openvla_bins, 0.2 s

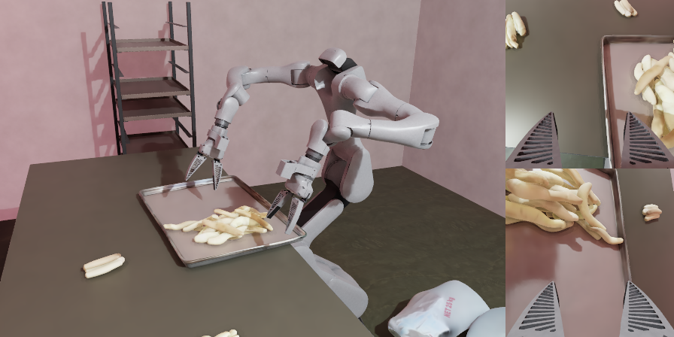R -209 59 1889, -33 94 -5, -84 -31 -44, 119. L 86 182 1546, -44 89 9, -42 -30 85, 119. Camera 827, 0 -94 -34

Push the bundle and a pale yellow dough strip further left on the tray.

done
